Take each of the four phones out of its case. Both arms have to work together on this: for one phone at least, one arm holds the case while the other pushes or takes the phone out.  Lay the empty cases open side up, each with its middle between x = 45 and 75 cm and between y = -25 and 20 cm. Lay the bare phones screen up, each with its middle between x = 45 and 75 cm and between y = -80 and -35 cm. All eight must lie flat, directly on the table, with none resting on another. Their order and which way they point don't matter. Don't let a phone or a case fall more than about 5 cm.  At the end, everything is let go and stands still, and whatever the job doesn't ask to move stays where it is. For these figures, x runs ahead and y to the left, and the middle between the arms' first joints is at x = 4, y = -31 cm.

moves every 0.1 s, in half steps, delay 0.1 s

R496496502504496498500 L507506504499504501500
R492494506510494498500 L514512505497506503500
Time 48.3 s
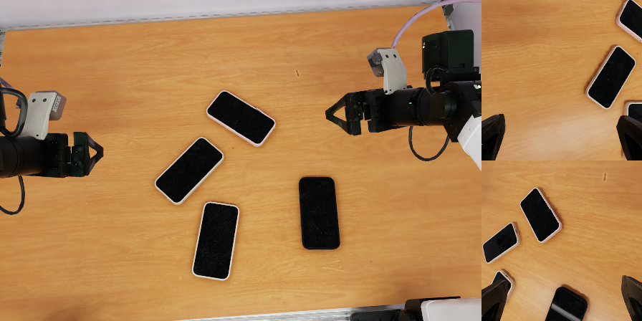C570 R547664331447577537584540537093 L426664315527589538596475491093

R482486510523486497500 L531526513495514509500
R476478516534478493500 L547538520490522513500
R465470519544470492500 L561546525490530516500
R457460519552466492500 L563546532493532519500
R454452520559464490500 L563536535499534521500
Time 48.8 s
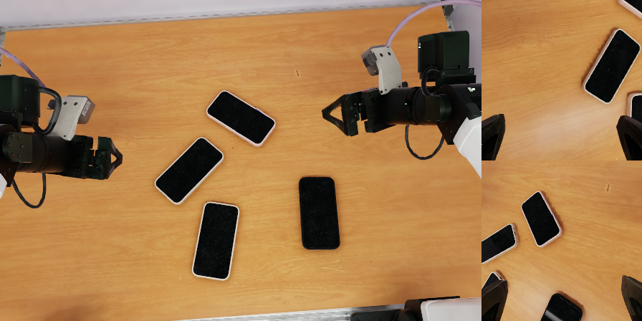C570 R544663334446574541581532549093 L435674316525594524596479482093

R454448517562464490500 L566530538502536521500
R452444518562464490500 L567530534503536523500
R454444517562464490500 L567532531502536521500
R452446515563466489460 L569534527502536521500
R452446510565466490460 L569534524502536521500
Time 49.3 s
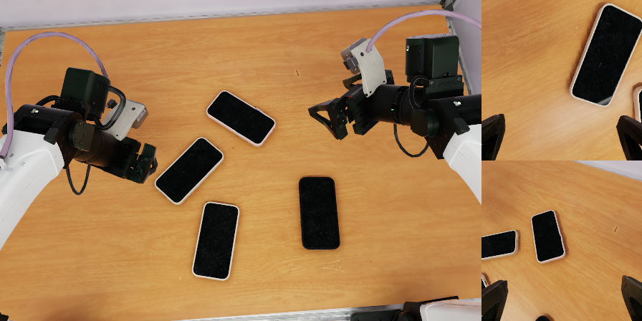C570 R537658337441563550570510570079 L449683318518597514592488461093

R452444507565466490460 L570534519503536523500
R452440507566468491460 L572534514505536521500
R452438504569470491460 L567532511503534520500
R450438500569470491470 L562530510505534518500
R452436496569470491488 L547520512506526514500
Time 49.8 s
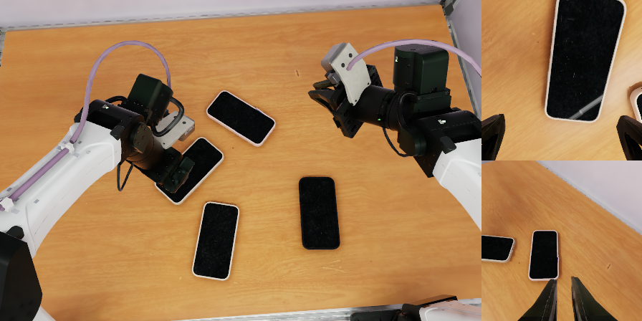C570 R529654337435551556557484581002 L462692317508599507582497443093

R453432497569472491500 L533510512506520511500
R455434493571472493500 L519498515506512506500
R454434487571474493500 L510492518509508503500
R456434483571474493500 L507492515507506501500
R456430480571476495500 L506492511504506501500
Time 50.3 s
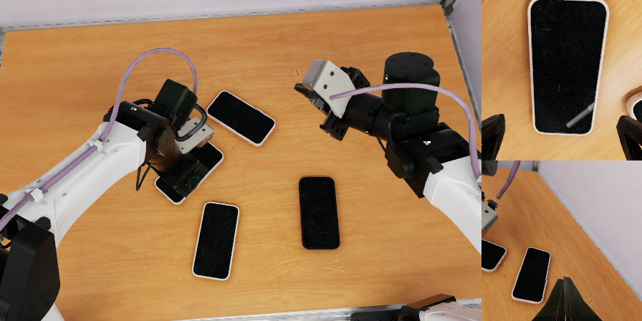C570 R522648336428536559542455579000 L466694318505600508578501437093

R457428476572476497500 L507494510504504501500
R458430471572478497500 L507492510504504501500
R461430466572478497500 L507494510
R461426463574480498500 L507496507
R464426457574480498500 L503500503
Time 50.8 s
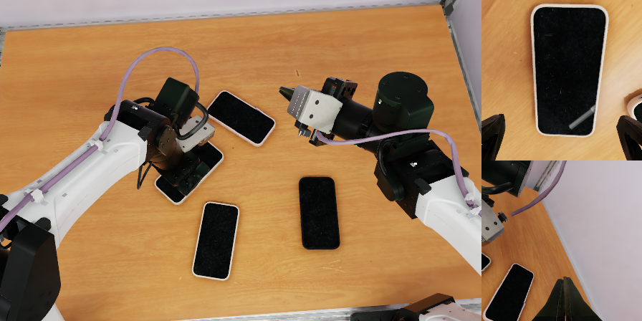C570 R515642331422519559531429564000 L467693319504599510577503436093

R466426454575482500500
R468426450575484500500
R470428447574484501500
R475426443575486502500
R477426440575488502500
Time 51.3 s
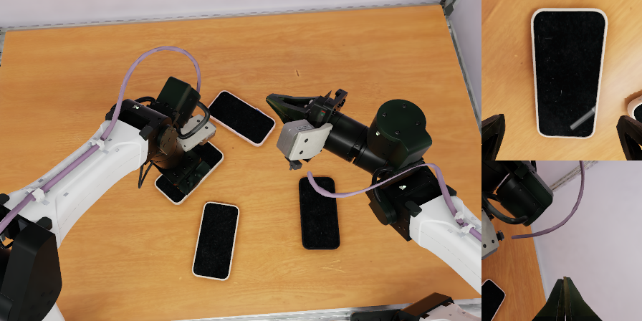C570 R509635324416501554523410538000 L467693319504599510577503436093

R481428435575488505500
R484428435572490505500
R492438448558492506500
R495444451551494507500
R495448453545494507500
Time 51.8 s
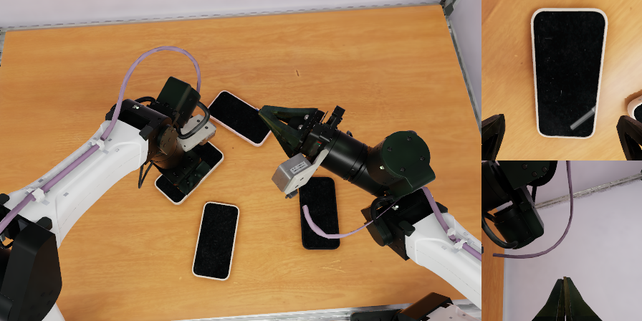C570 R507628316414485548522403508000 L467693319504599510577503436093

R495456453541494506500
R495460456536494506500
R496462463531496505500
R498466465528496505500
R498468465526496505500
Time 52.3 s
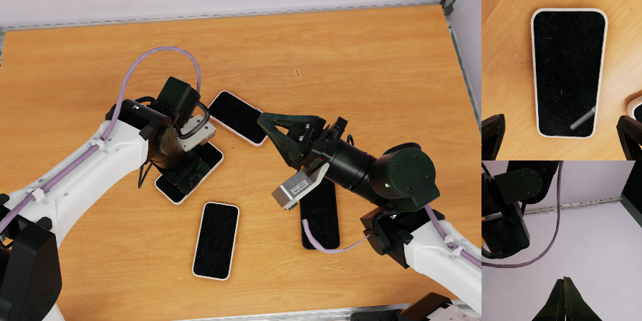C570 R506624311413477543523403493000 L467693319504599510577503436093

R498472465526496505500
R498472468523496505500
R498476473520496505500
R499478477516496504500
R500482480511496503500
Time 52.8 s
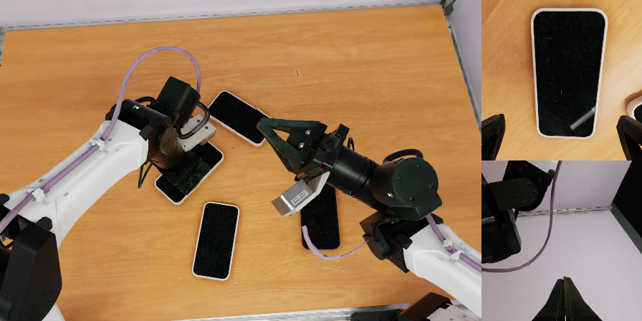C570 R506622308413472540524404486000 L467693319504599510577503436093

R498484482509496503500
R500486483509498503500
R498486484509498503500
R500488486506498503500
R498490490
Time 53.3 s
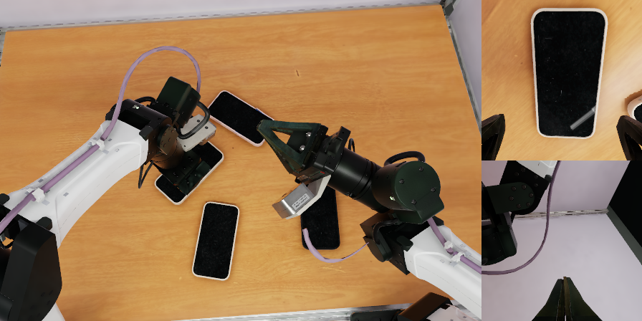C570 R506621306413470538525405483000 L467693319504599510577503436093

R500496497
hold
hold
R500504503
R499504501
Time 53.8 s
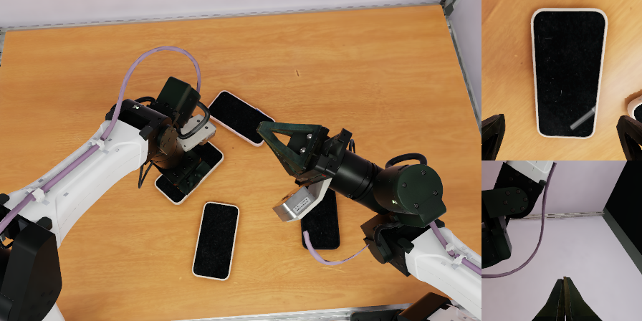C570 R506620306413469538525405482000 L467693319504599510577503436093

R499504501
R499504501
R500504503
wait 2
L499510499497500500500
L500520497496500502500
L498540496490500504500
L497550494487500505500
L498550496486500506500
L501530499493500504500
L503520503496500502500
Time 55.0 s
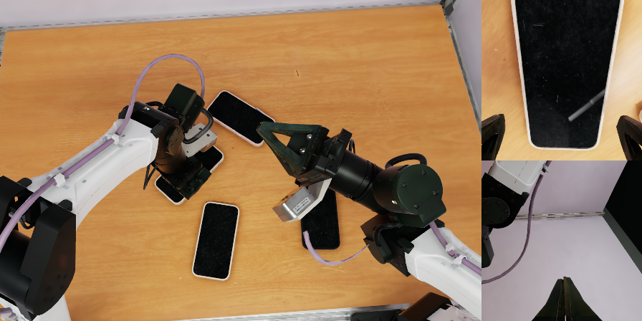C570 R506620306413469538525405482000 L465703317499600500577501436093

L504510504499500501500
L506512506
L506514506497500500500
L506512506497500500500
L504510507
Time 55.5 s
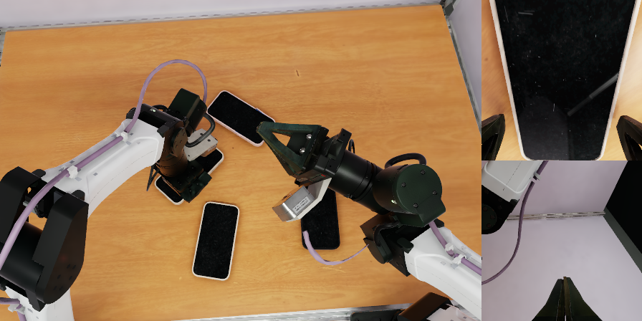C570 R506620306413470538525405482000 L465707316498600497577500436093

L506506508500500500500
L507504510
L509502511
L509502511
L509502511
L509500511
L509500511
L507502510
L507500510
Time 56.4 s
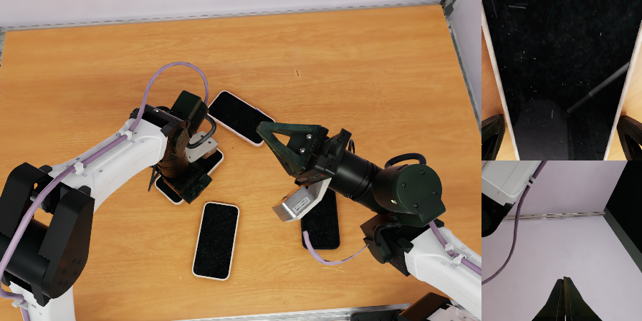C570 R506620306413470538525405482000 L465708316497600496577500436093

L506500508
L504500507
L504502504
L503502503
L503502503
L504500504
L503502503
L503502503
L503500503
L503502503
L503502503
L503500503
L503500503
L503500503500500500467
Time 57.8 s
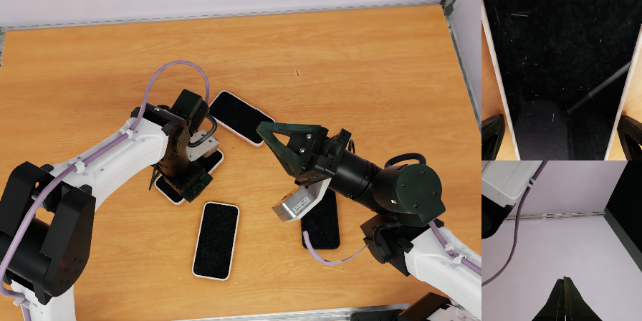C570 R506620306412470538525405482000 L465708316497600496577500436093

L503500503500500500468
L501502501500500500478
L497502497497500500485
L497502497499500501485
L499500499499500501485
R497500497 L497494500500500500490
R493500493500498500500 L499488501501500499490
R487500485500494500500 L502462507508500494490
R480498478500492500500 L505436513515500493490
R474498470501488501500 L510408512519494485490
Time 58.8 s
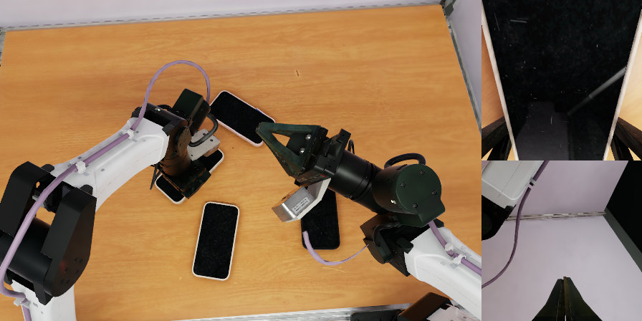C570 R505621305412470537525405483000 L466708317498600497576500435075

R472498468500486500500 L513382512524488478490
R474498467501486501500 L518362504519476468490
R475496465501486501500 L520356494515466461490
R472496463501486501500 L516366480505460457490
R472494460501486501500 L513378469496456458490
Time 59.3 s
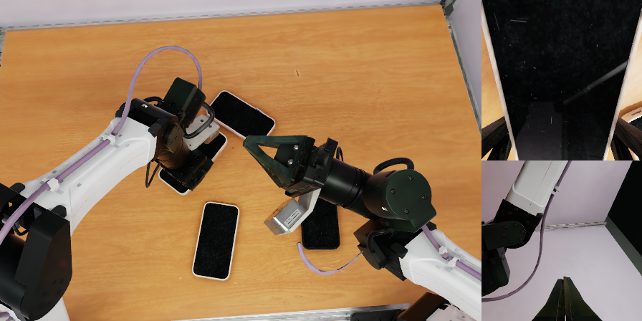C570 R500621300409470530526405485000 L471694319512599507583494444075

R474494461501486501500 L507382460490454458490
R476494461501486501500 L509382456489454456490
R478494462501486501500 L510378449486454454490
R476494461501486501500 L510378446485456452490
R478494460501486501500 L508378442482456452490
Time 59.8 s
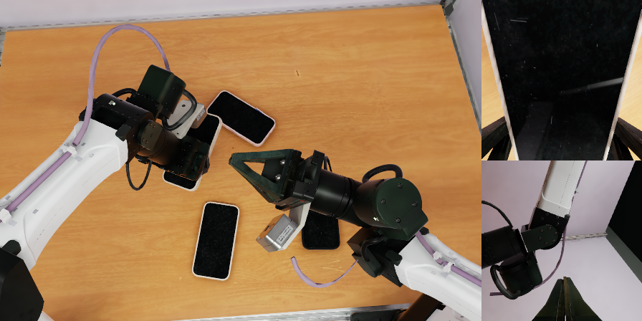C570 R496621294407470523527405487000 L473679316531595508591473469075

R478494460501486501500 L510378440480458451490
R478494460501486501500 L508380436478460451490
R478494460501486501500 L508378433478462451490
R479494458501486501500 L507378429476464450490
R481494459501486501500 L507376423473466450490
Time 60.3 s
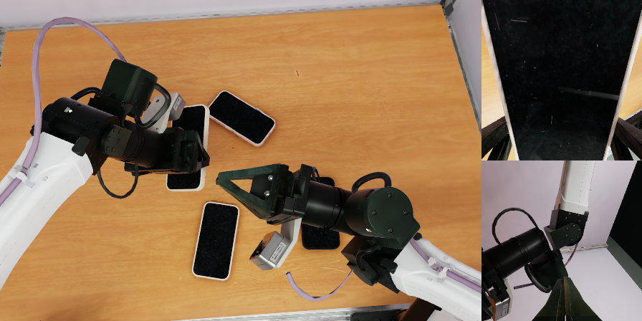C570 R492621287406470515528405489000 L475664309550586509586450496075

R481494459501486501500 L505376419472468448490
R482494461501486501500 L505376416472470448490
R486494468501490501500 L504402429478480460490
R488494469501490501500 L502404428476482458490
R486494468501488501500 L502404425473484458490
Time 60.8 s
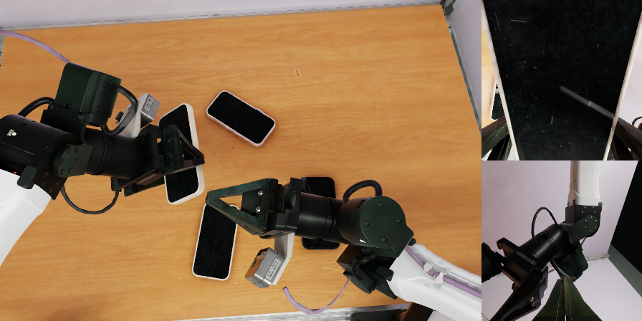C570 R489621282405470509529405491000 L477649301566574509572433519075

R489494471501490501500 L500414434478486462490
R488494469501488501500 L499404422479486461490
R488494466501488501500 L501396415476488458490
R488494466501488501500 L498406421478490462490
R488494466501488501500 L497406419478492462490
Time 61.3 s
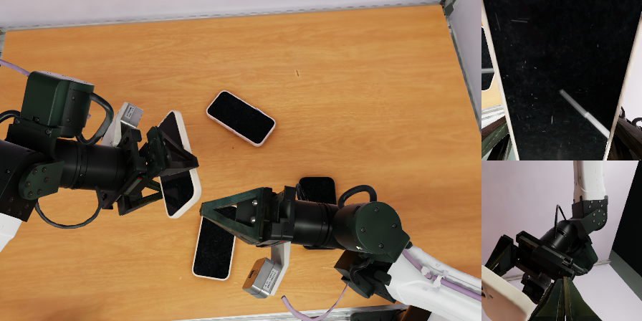C570 R487621278405470505529405493000 L477638292577563508557426537075

R491494469501490501500 L497412422479494464490
R491494472501490501500 L497414425481496465490
R491494472501490501500 L497418428484498468490
R492494479500492503500 L499432441489500473490
R494494480500492503500 L500436445492502476490
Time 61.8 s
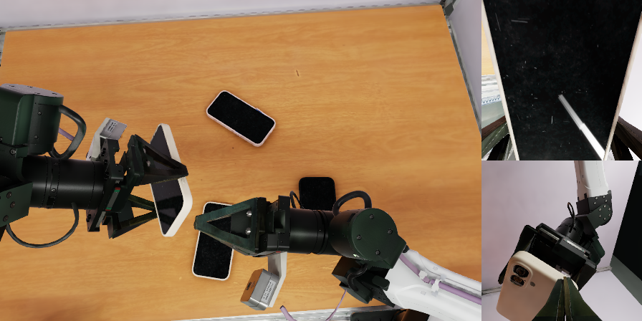C570 R485621274404471501529405494000 L477630285584555506545426550075

R495494482500494503500 L499438449495502476490
R498490482502494504500 L496438449497502477490
R498490482502494504500 L494436448499504477490
R498490482502494504500 L496438446500504480490
R498490482502494504500 L497440448500504480490
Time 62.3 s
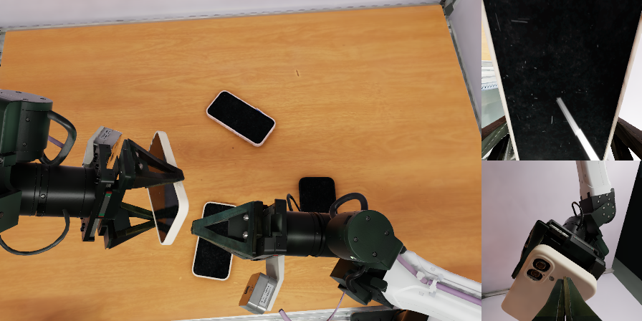C570 R485622273404471500529404495000 L476627282586551505540427555075

R498490482502494504500 L497438451501504479490
R498490484502494504500 L497440453502504480490
R500490486502496504500 L497442456505506480490
R500488486 L496448460507506484490
R500488486502496504500 L498450462508506486490
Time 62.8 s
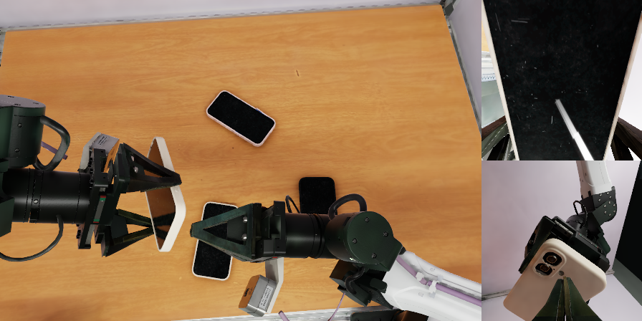C570 R484622272404471499529404495000 L477625280587548504537428558076

R501490490 L498452465508506486490
R503490494 L498452465508506486490
R503490497 L498454468508506486490
R501494499 L499466475505506489490
R501496499 L501486487503504494490
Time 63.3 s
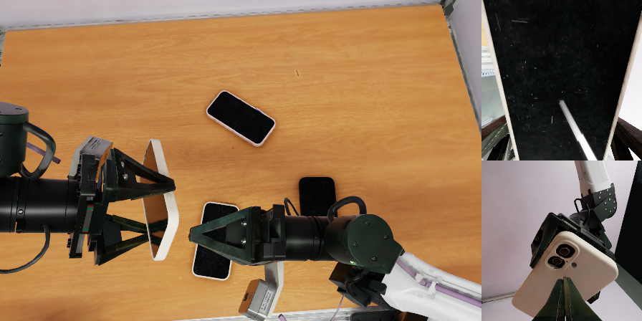C570 R484621271405470498530405494000 L476619276590543505534423554076

R501496499
L502510507
L502510507
L502510507
L502510507
L502510507
L500508506
L500508506
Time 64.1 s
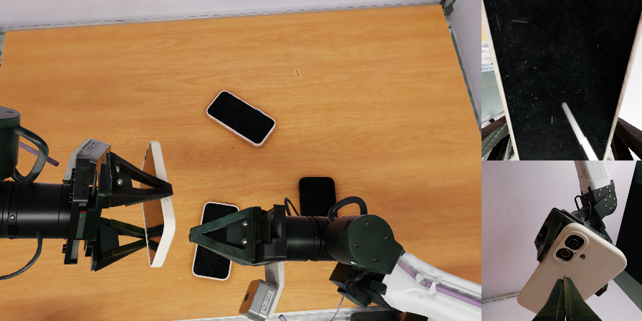C570 R484620271405469497531405494000 L476618276591542504533423555076

L500506503
L500506503
L500504503
L499502504
L499500504
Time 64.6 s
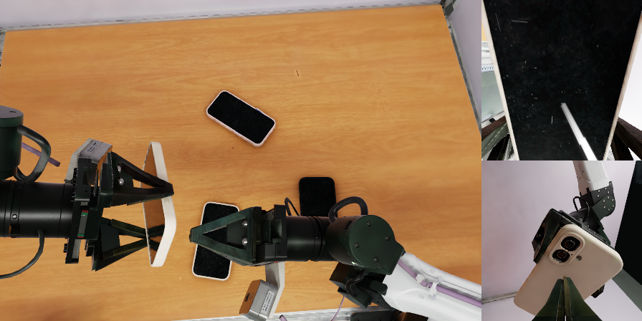C570 R484620271405469497531405495000 L476619276591542504534423555076

hold
R496500499499498499500
R490500496
R480498492499494499500
R469498489500492497500
R460494495500492497500
R456490497500492497500
R465492499501494499500
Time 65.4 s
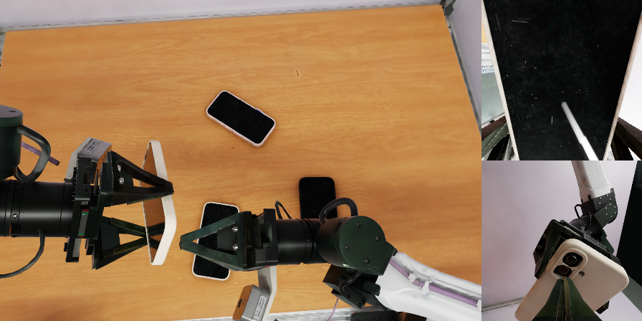C570 R480620269405470493530405497000 L476619276590543504534423555076

R472494501
R483498503
R489498503
R492498503
R492498503
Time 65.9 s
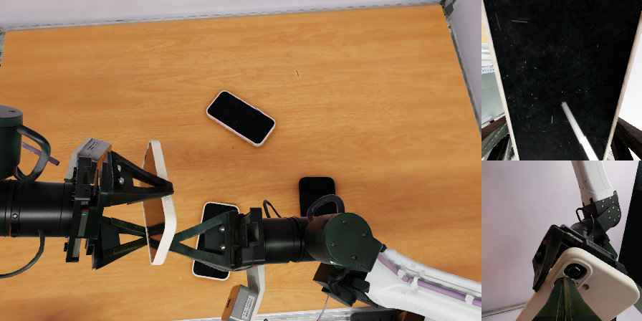C570 R478619268405470492530405497000 L476619276590543504534423555076

R492498503
R492498503
R490498502
R489498500500498500500
R480496498500496500500
R476494496
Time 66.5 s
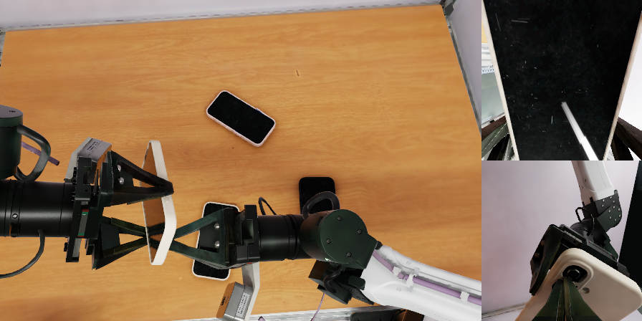C570 R475619269405470491530405497000 L476619276590543504534423555076

R472492495501494501500
R472490492501494501500 L503498497
R473490491501494501500 L504498496
R483494492 L504498496
R484492496 L504498496
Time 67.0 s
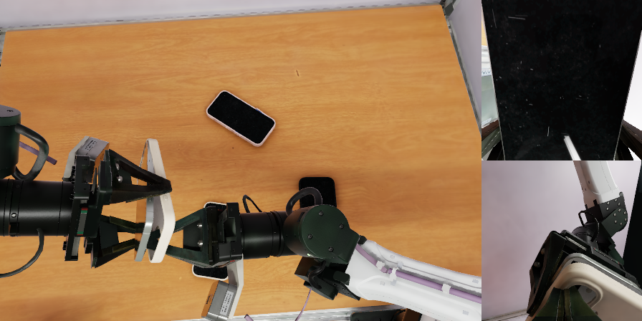C570 R471618269405470489530405498000 L476619277590544506534423555076

R479492496501496501500 L504498496
R474490495 L504496496
R474488495 L506496494497504497490
R479486493 L510494493497506494490
R483486492 L513494493494506494490
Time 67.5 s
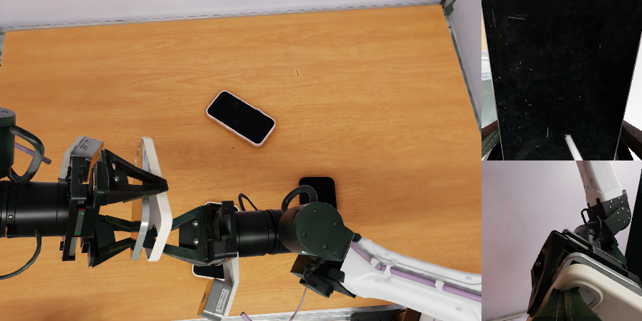C570 R470619269405471489530404498000 L474620278589545508534423554076

R484488490 L514494491493508493490
R484486490 L514494491493508493490
R484486490 L514494491493508493490
R484488490 L514496491493508493490
R484488490 L514496491493508493490
R484488490 L514496491491508492490
R484488490 L514496491491506492490
R484488490 L514496491491508492490
R486488492 L514498491491508492490
R484488490 L514498491493508493490
R484488490 L514496491491508492490
R494492492 L514496491491508492490
R504494493500500503500 L514496491491508492490
R528500494501506501500 L514496491491508492490
R552506497503510503500 L514496491491508492490
R571512498503514503500 L514496491491506492490
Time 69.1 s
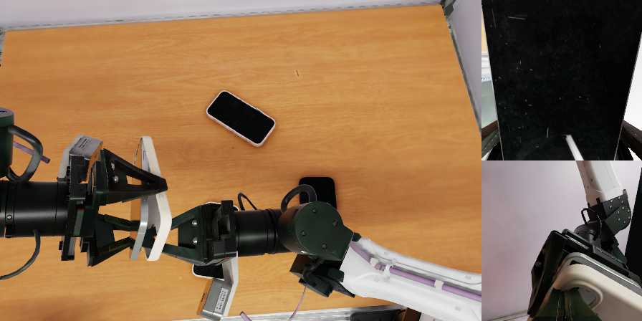C570 R471618269405471489530405498000 L475619277589544506535423553076

R581516502503516503500 L506496494494502494490
R564516511501518501500 L499498499
R549516519500518500500 L499504501501496501490
R536522529494524497540 L502520516506490503490
R532534539489532495540 L506532528510484507490
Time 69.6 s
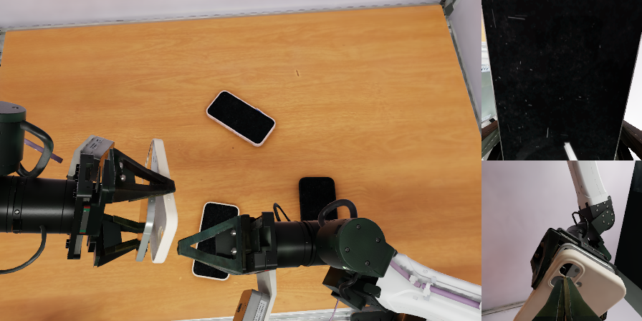C570 R482619267405469493531405496009 L477619277591542503533424555076

R539548551481542491540 L512546545517476508490
R545554563477550489540 L514550563524466512490
R549560574474556487540 L513554582529460513490
R549564579471558487533 L512550594534454513490
R546570585470558485513 L512546603537452513490
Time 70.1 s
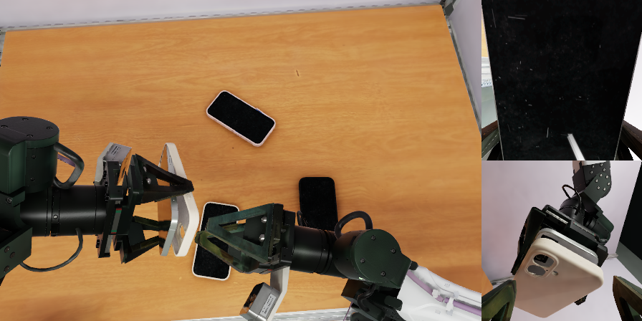C570 R489625275405474518526404500085 L481632282588545513532423556075

R546576585467558485507 L510542606538450512490
R546576585467558485500 L508534607540450510490
R547574587467558488500 L507530612541448509490
R547572587469558489500 L507528614543448510490
R546572585469556489500 L509532616541448509490
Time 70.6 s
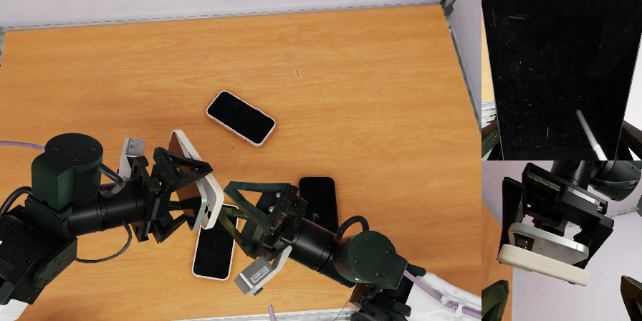C570 R494635287413487548520402509091 L486645294581549534528419551075

R543578585467556488500 L506534616541448509490
R540576580469554489500 L501526615540448507490
R534554563476544494500 L494504596537456505490
R531536554480540498500 L492492589537458502490
R525518549484536502500 L491484579537462502490
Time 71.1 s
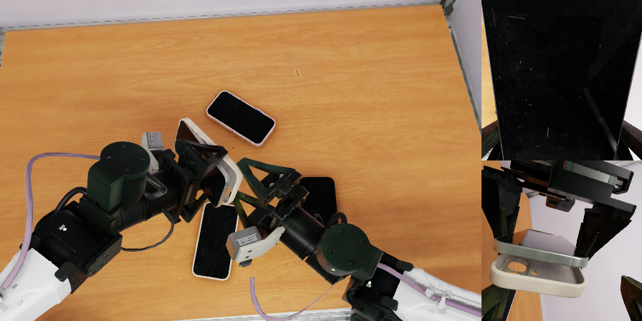C570 R499649298428505569514403521091 L489657305570550551526416547075

R522512546486534503500 L493488574534464502490
R519512541489528503500 L492492567528466502490
R516502529493520504500 L489486558527470501490
R512496525496518507500 L486480553525472499490
R508490521496514507500 L484478551525472499490
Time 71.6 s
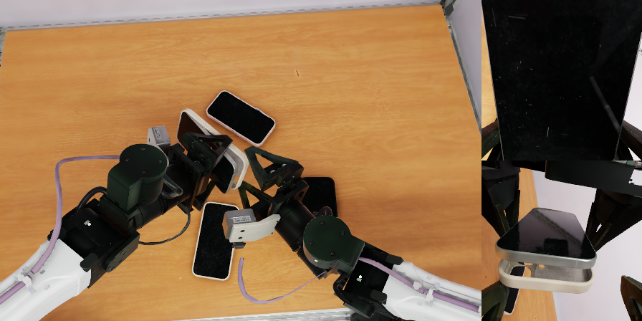C570 R501654303440512579514404525091 L491660311566547559524413542075

R506492520495514509500 L484482551524472501490
R506494520495514509500 L486486550523472502490
R509496520496516507500 L484488546520472502490
R509498520497514506500 L483488541520474502490
R510492515497512506500 L483484536518476501490
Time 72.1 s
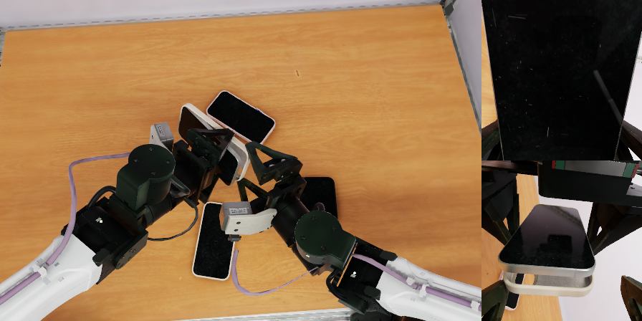C570 R501655306444515581515405528091 L492662315562545564523411540075

R509488511499508507500 L480480533518478501490
R507486510502508507500 L481476532516480501490
R507486510502508507500 L480476530516480501490
R509486508502508507500 L481476529516480501490
R507488507502506507500 L481476529516480501490
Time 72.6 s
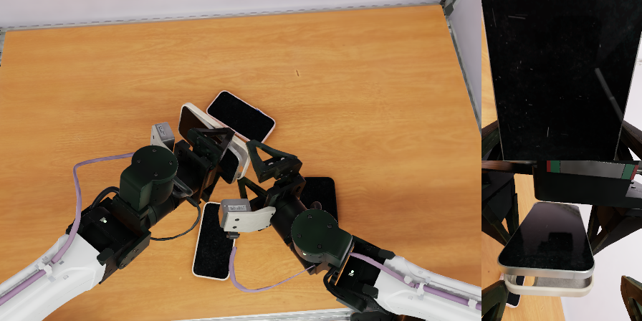C570 R502655306445516582516406529091 L492662316561543566522410539075

R506488506503504506500 L481478526513482501490
R504490504 L482484522511484503490
R503492503 L486490517509488503490
R501496501 L489492512506490503490
L493496507503496503490
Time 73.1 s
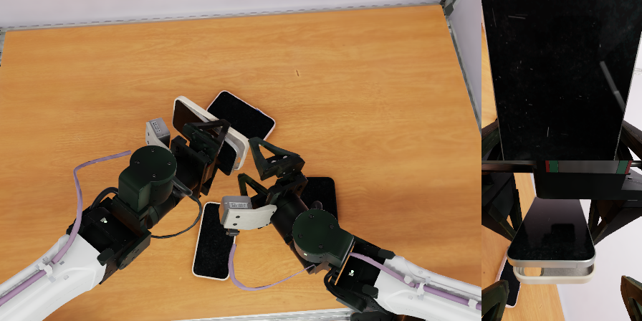C570 R502654307446513583519406527091 L490659319556539573519408535075

hold
hold
R501504499
R501504499
R501506499
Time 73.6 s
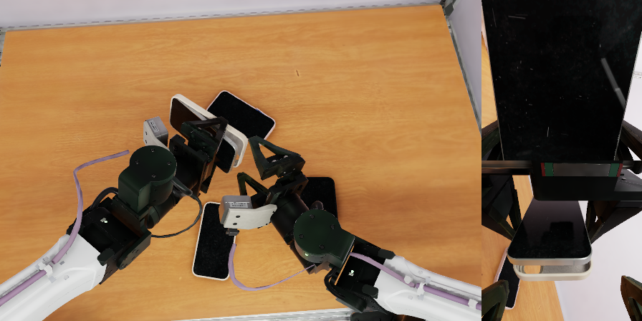C570 R502653307446513583520406527091 L489659319555539574520408534075

R501504499
R501504499
R501504499
R499506499
R497506497
R494510494
R490512493
R486512498
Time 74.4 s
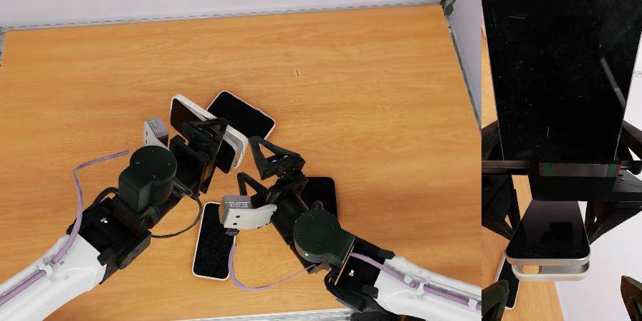C570 R502653307446512583520406527091 L489659319555540573520408535075

R479514499
R472512504 L501496501
R468502508 L501496501
R466492512 L501496501
R466482512504500507500
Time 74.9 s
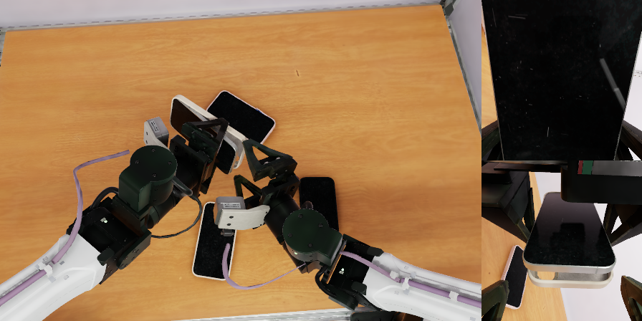C570 R499657308447516583517406528091 L489659319556540573520408535075

R469482512504500507500
R471484511503500506500
R473484511
R475484509
R479488508
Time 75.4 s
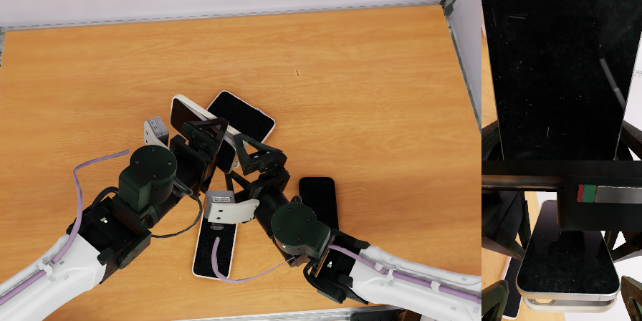C570 R496656310447514583518406528091 L489659319556540573520408535075

R483490506
R486490503
R487488502
R487488502
R487488502
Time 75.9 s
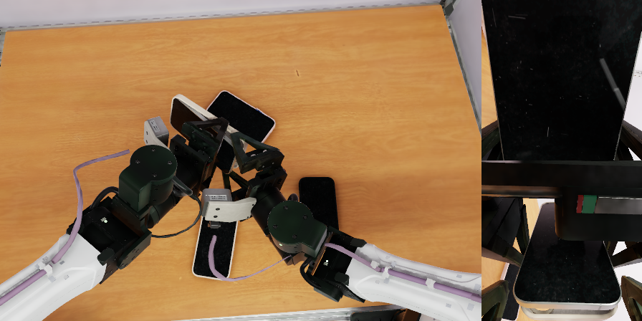C570 R495656310447514583518406528091 L489659319556540573520408535075

R490490502
R493496499
R496500499
hold
hold
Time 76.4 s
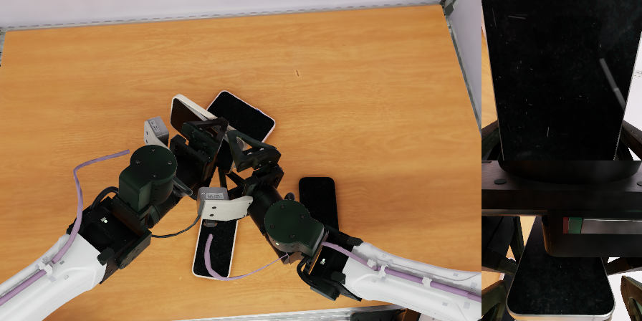C570 R493655310447513584519406527091 L489659319556540573520408535075

hold
hold
R500500500500500500468
R500500500500500500468
R500500500500500500479
